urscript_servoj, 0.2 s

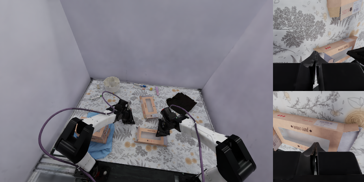R joints 33 97 60 -35 -13 37, 245 -75 48, 13 35 -93, -1 -93 -35, 0. L joints -22 95 54 -16 21 -35, 311 97 55, 34 -51 -79, 2 -83 55, 0. Camera -42 64 805, 66 4 -75, 10 -99 3
servoj([0.5702, 1.6887, 1.0475, -0.6154, -0.2344, 0.6472]) # right
rq_move(255) # right
servoj([-0.3792, 1.6624, 0.9396, -0.2823, 0.3628, -0.6025]) # left
rq_move(255) # left

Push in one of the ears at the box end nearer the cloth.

servoj([0.5709, 1.7062, 1.0326, -0.6313, -0.2210, 0.6433]) # right
servoj([-0.3802, 1.6592, 0.9438, -0.2711, 0.3725, -0.5920]) # left
